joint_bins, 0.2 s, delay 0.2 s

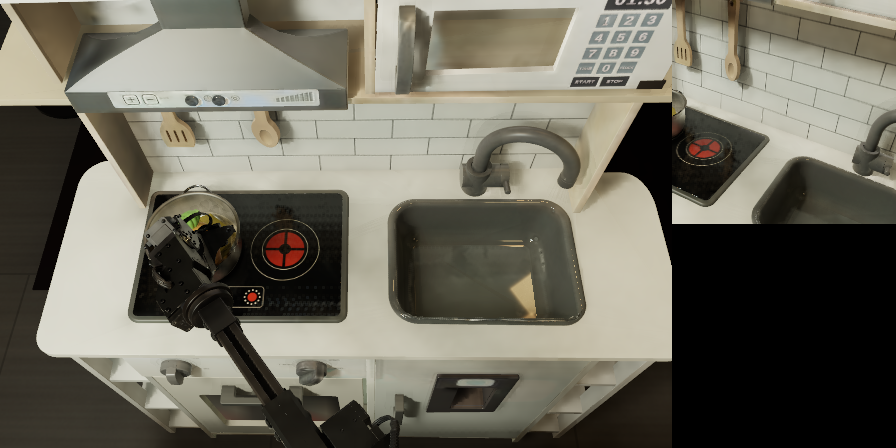R joints 35 12 -2 -18 52 -160, 367 204 62, 53 8 -85, 34 -93 13, 37. Camera -5 16 727, 50 2 -86, -4 -100 -5

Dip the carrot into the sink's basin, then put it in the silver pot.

128 128 128 128 128 130 252
